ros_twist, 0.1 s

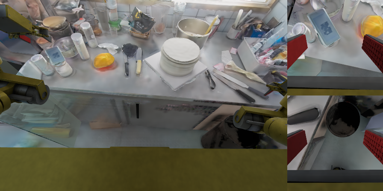R 357 -655 149, 9 -24 -97, -93 -38 1, 83. L 585 474 296, 53 7 -85, 12 -99 0, 83. Base. Head 0 57. Camera 60 0 657, 54 -2 -84, 0 -100 3

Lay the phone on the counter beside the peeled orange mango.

right_twist: {linear: {x: 0.000, y: 0.000, z: 0.000}, angular: {x: 0.00, y: 0.00, z: 0.00}}
right_gripper: {position: 0.083}
left_twist: {linear: {x: 0.000, y: 0.000, z: 0.000}, angular: {x: 0.00, y: 0.00, z: 0.00}}
left_gripper: {position: 0.083}
cmd_vel: {linear: {x: 0.052, y: -0.007}, angular: {z: 0.03}}
head: {pan: 0.00, tilt: 0.00}
